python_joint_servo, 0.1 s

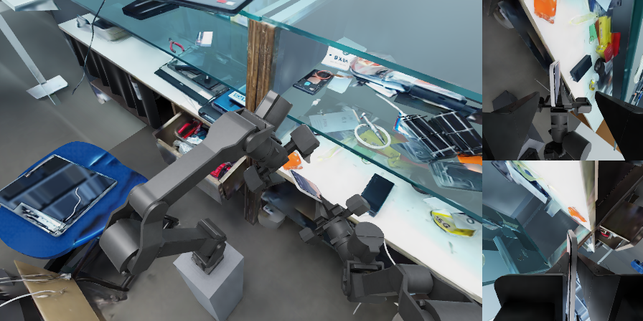R joints 37 105 23 73 -17 135, 301 65 491, 59 79 -15, -65 36 -67, 6. L joints -4 58 60 -56 20 -69, 253 143 610, 53 -38 -76, 66 -37 65, 73. Camera -118 4 1126, 47 39 -79, 64 -77 0
right.servo_j([0.641, 1.832, 0.399, 1.272, -0.290, 2.353])
right.gripper.move(0.006)
left.servo_j([-0.064, 1.005, 1.039, -0.973, 0.356, -1.206])
left.gripper.move(0.073)

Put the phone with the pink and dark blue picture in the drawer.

right.gripper.move(0.000)
left.servo_j([-0.055, 0.999, 0.920, -0.867, 0.368, -1.205])
left.gripper.move(0.043)
